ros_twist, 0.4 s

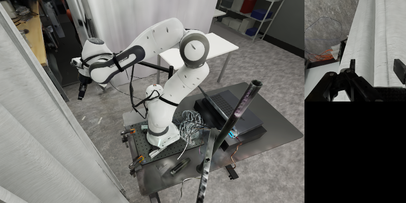R 384 -233 343, 48 -5 -88, 15 99 3, 64. Camera 184 469 957, -21 -64 -74, -95 31 0

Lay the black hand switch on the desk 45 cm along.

twist: {linear: {x: -0.045, y: 0.071, z: -0.020}, angular: {x: 0.00, y: 0.11, z: -0.09}}
gripper: {position: 0.063}
